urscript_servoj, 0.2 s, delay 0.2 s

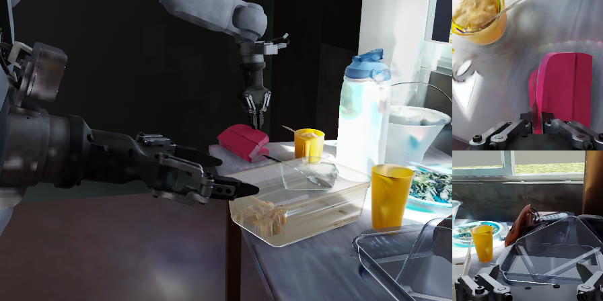R joints -98 61 70 134 41 -35 -28, 415 -323 234, 92 28 -28, 28 -96 -2, 90. L joints 145 50 -70 -36 -54 5 67, 618 461 56, 6 -16 -99, -92 -39 1, 10. Camera 321 -835 431, 15 94 -31, 99 -16 1
servoj([-1.7162, 1.0698, 1.2292, 2.3366, 0.7140, -0.6136, -0.4855]) # right
rq_move(0) # right
servoj([2.5227, 0.8687, -1.2288, -0.6295, -0.9378, 0.0917, 1.1621]) # left
rq_move(227) # left

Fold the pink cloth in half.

servoj([2.5235, 0.8693, -1.2343, -0.6278, -0.9377, 0.0874, 1.1577]) # left
rq_move(255) # left
